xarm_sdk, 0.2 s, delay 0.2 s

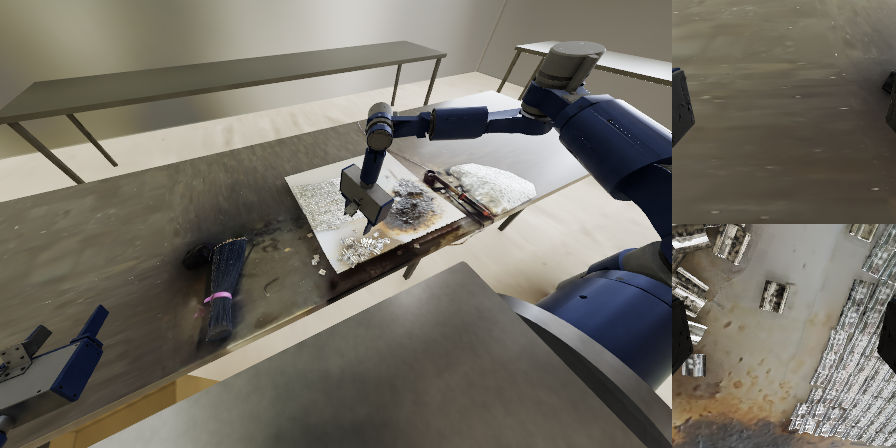R 491 -281 77, 15 0 -99, 96 23 15, 86. L 450 398 135, 93 0 -36, -1 -100 -1, 86. Base. Head -25 50. Camera 114 -28 594, 58 -28 -76, -42 -91 0
right.set_servo_cartesian([491.3, -281.1, 77.2, 171.6, 2.1, 102.9])
right.set_gripper_position(846)
left.set_servo_cartesian([450.4, 398.2, 135.2, -178.1, -69.2, -2.0])
left.set_gripper_position(850)
base.move(0.0, 0.0, 0.0)
head.move(-25.0, 49.9)

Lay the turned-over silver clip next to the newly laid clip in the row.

right.set_servo_cartesian([492.0, -282.2, 74.0, 179.1, 0.0, 90.3])
right.set_gripper_position(848)
left.set_servo_cartesian([450.4, 398.3, 134.9, -178.3, -69.2, -1.9])
base.move(-0.1, 0.0, 0.0)
